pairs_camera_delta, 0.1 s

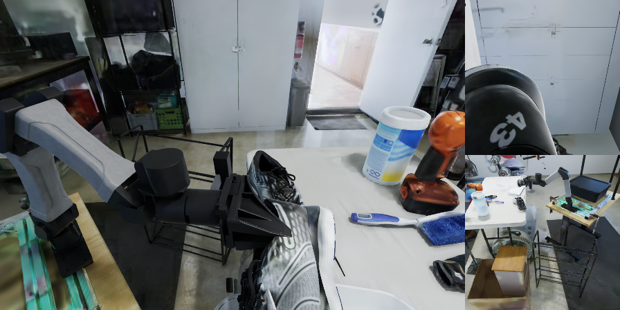R 68 110 302, 98 2 -20, -9 -84 -54, 10. Camera 448, -2 -85 -53

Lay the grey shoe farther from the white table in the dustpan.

position x=+39 y=+2 z=+0 rotation rx=-1.6 ry=-4.7 rz=-14.2 grip=-10
